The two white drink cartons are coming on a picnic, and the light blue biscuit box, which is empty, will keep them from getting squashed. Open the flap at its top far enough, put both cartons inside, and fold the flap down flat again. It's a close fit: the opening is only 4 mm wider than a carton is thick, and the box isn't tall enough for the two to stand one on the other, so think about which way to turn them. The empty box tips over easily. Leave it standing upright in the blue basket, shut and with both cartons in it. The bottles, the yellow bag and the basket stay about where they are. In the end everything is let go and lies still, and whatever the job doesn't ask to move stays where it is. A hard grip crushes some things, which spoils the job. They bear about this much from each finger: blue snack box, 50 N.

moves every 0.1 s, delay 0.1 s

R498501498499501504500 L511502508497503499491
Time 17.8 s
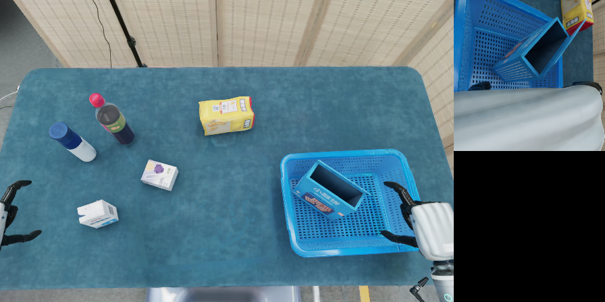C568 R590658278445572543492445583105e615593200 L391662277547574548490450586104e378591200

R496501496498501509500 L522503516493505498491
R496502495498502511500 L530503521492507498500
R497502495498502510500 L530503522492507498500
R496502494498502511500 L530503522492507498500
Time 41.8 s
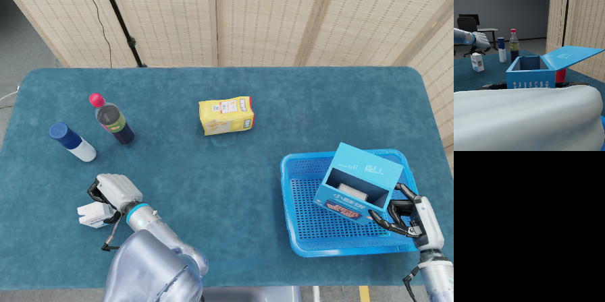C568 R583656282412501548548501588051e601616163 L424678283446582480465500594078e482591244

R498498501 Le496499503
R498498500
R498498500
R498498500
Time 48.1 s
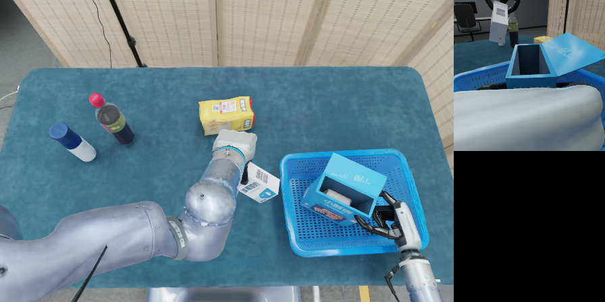C568 R583674282413509548548503588051e599623168 L513651297539585466521528594037e454556248

L521494501500502493490
L521494502500502493490
L528493502500502491490
L536491500499503489490
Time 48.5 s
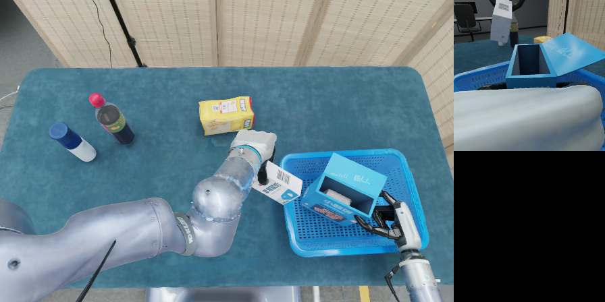C568 R583674282413509548548503588051e599623168 L524649296548580463527527592037e455558249

L521494501500502494490e499510505
L521494502500501494490e499512506
L528494502499502491490
L533493501499503490490
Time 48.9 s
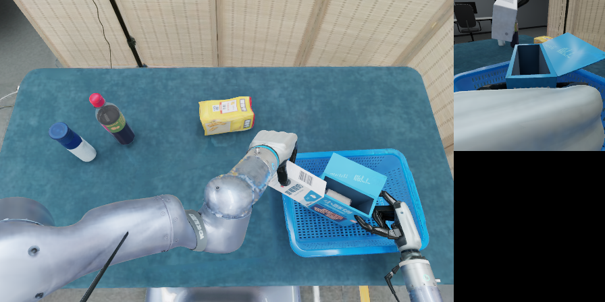C568 R583674282413509548548503588051e599623168 L536647295555573460534525591037e456562251

L533495500499503490490
L535497500499503490490
L527498500500502493490
L521501501500501495490
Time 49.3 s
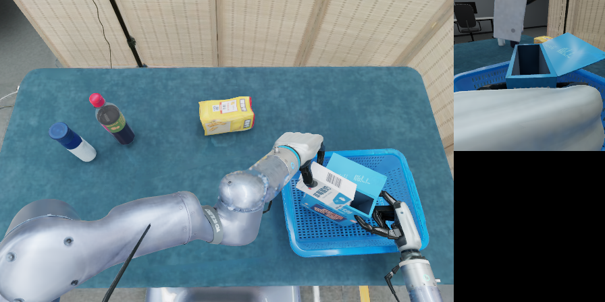C568 R583674282413509548548503588051e599623168 L549647294562564455541522589037e460568252

L521501501500501495490
L521501499500501495490
L513499500501501497490
L510499501501501497490
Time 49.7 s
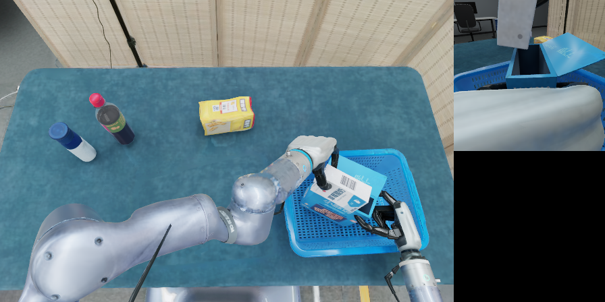C568 R583674282413509548548503588051e599623168 L557649293565560454544520588037e464573252

L511499503500500497490
L510499502
L509498502500500498490
L508498501501500497490
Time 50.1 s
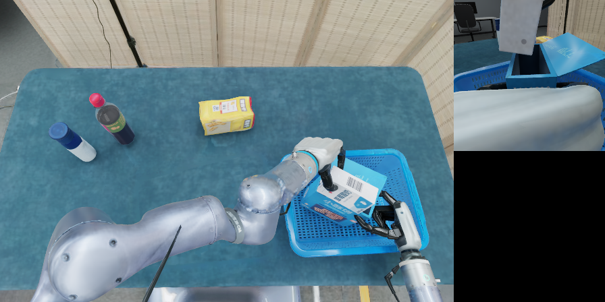C568 R583674282413509548548503588051e599623168 L561650293566559453545520587037e466575252

L505498502
L504499502
L506499503500500499490
L506498503
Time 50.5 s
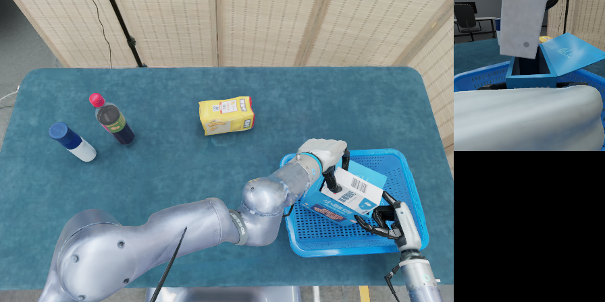C568 R583674282413509548548503588051e599623168 L563650293567558453546518587037e467577252

L503496503
L501496502
L501496503
L500496503
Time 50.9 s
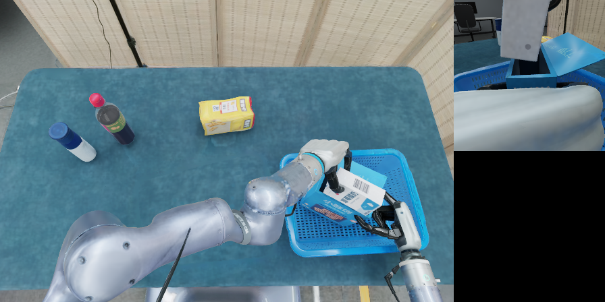C568 R583674282413509548548503588051e599623168 L564651292567557452546519587037e468578251

L500496503
L500497503
L499499502
L499499502
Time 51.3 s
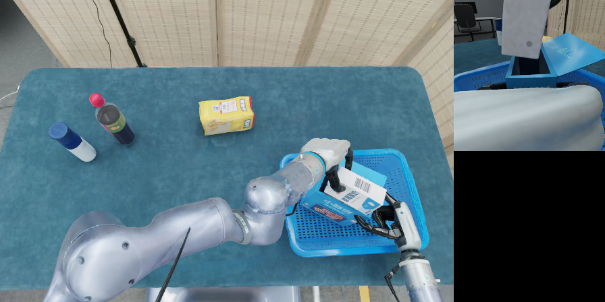C568 R583674282413509548548503588051e599623168 L565650293567557453546518587037e468577251

hold
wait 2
L500503500501499499490
L501505500
L500510500502499501490
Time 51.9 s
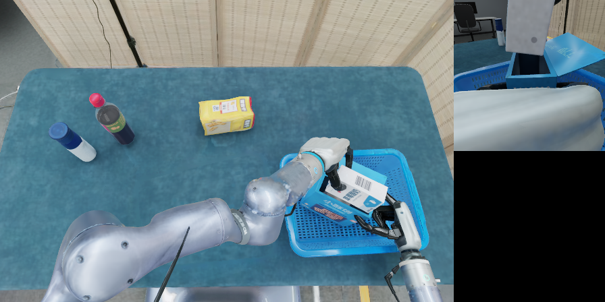C568 R583674282413509548548503588051e599623168 L565650293569556454545517588037e468578251

L501510500
L500510500501499500490
L501508501
L500508502
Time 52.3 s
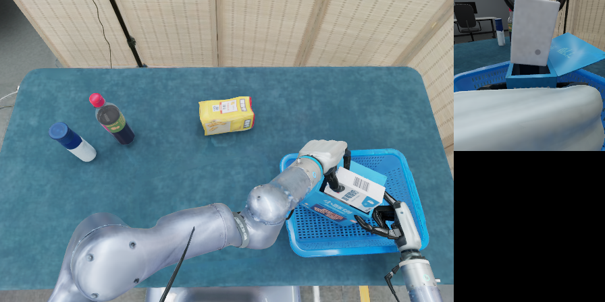C568 R583674282413509548548503588051e599623168 L565653294571556456543516589037e469580251

L502506502
L501506501501499500490
L501507500
L498508501503500499490
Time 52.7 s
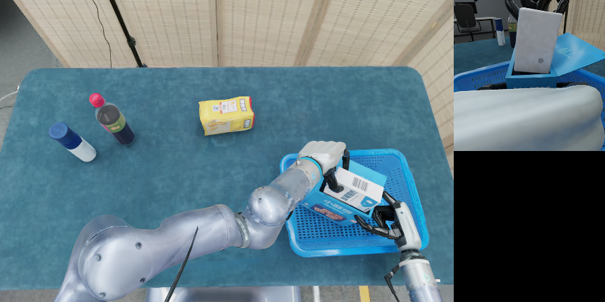C568 R583674282413509548548503588051e599623168 L566655294571556457542516589037e469583251

L497508500505500498490
L495510500507500499490
L493511500508500498490
L493512500507500498490
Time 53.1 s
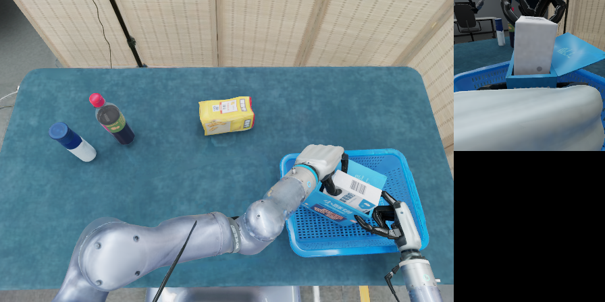C568 R583674282413509548548503588051e599623168 L565658293573555460543508590037e467587253

L494512500506500499490
L497509500504500499490
L498508500
L498508499502500499490
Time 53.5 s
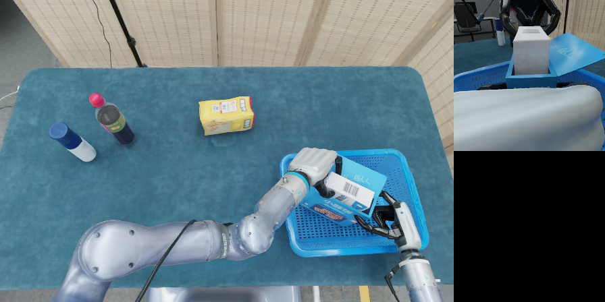C568 R583674282413509548548503588051e599623168 L564662293574556464543501590037e463594254

L498508500
L498507500
L499505500
L499503499
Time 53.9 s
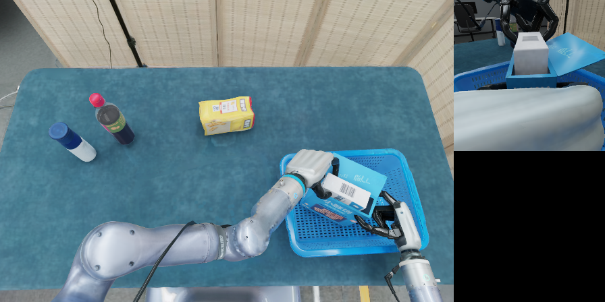C568 R583674282413509548548503588051e599623168 L563664294575556465543499590037e462597254

L500502499
hold
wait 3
L500500500501500500524
L500500500501500500524
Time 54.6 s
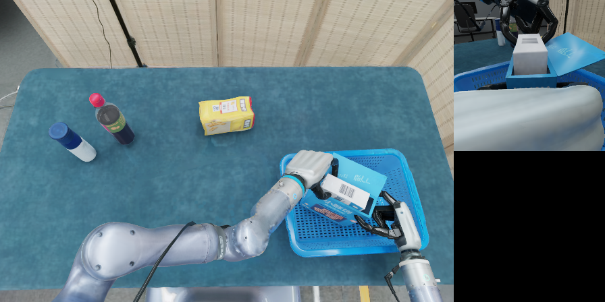C568 R583674282413509548548503588051e599623168 L563665293575556465543499590037e462598253

L500500500500500500519
L499502499500500500506
hold
hold
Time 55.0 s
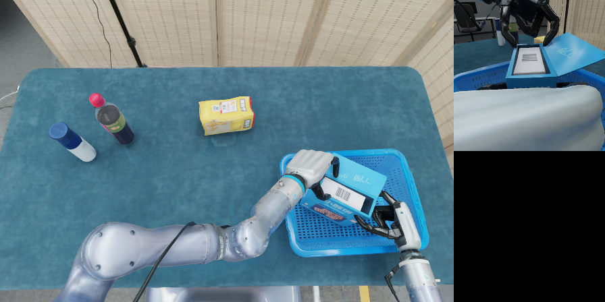C568 R583674282413509548548503588051e599623168 L563665294575556466543498590049e462598253

hold
R500501500500501500540 L494496503
R500501500500501500540 L488491506
R500500500500500501540 L476487509500499500500
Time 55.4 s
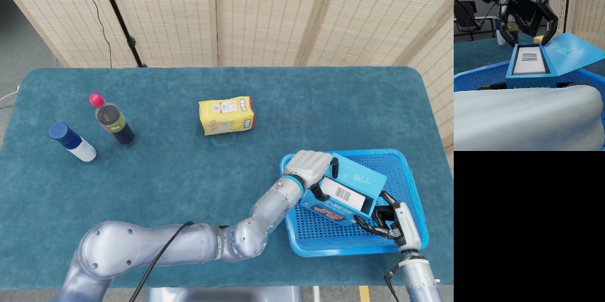C568 R583675282413510548548504587063e599623168 L561664294575556465543499590049e460597254

R502494502502500501526 L469486508500498500500
R502496501502500500514 L478491507
R502497501499499498506 L477492505501497500518
R502498501497498496500 L470492501500496500518
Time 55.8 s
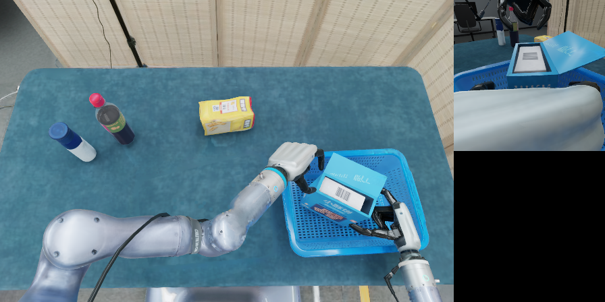C568 R583675282412510547548504588096e600622168 L552659296576556467541499591052e451593257

R503496502498497496500 L466491504500495500509
R504497502497496495500 L466491504501496500500
R504497502495495493500 L465491502501496501500
R504495502495495493500 L463492502500495501500
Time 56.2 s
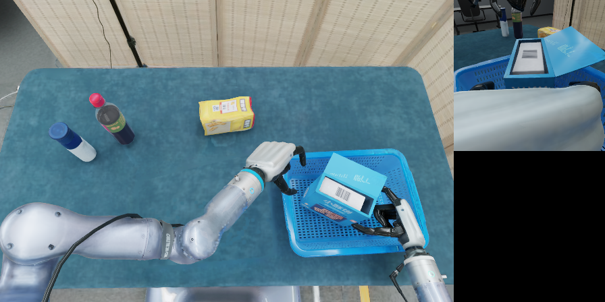C568 R584674282411519542544505590097e602619169 L539656296577556471536499593063e441590258

R503496502498497496500 L477495501500497500500
R503497502497497495500 L477495502500497500500
R504497502495495493500 L470492500500496500500
R505494503496494493500 L465492503501495500500
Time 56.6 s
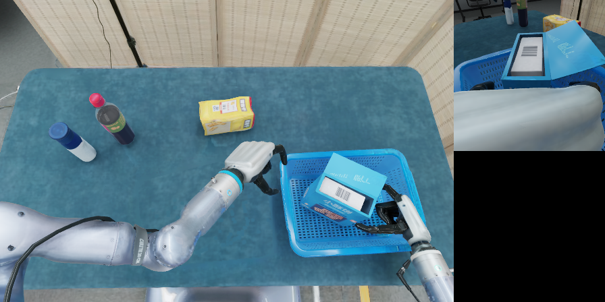C568 R585674283411529536539507592097e606615171 L528653296579556474531499595063e432587257

R503496502497496495500 L478494502501497500500
R502498501497497495500 L482495501500497500500e488491497
R503497502496496495500 L482495500
R503495502497496495500 L482497502501498501500
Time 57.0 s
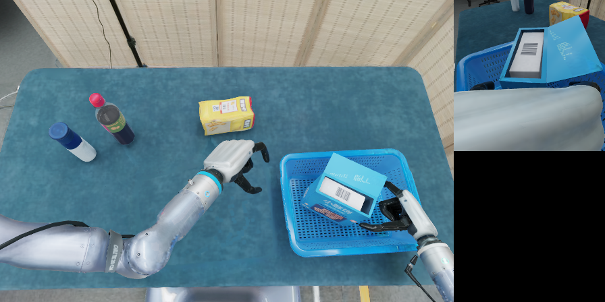C568 R587673283412538528534509594097e609609174 L518651296580556478527499596063e425584255

R502496502497497496500 L486497501500498500500
R501498501498498497500 L489497500
R501497502 L491498501
R501498502498498498500 L494498500501499500500
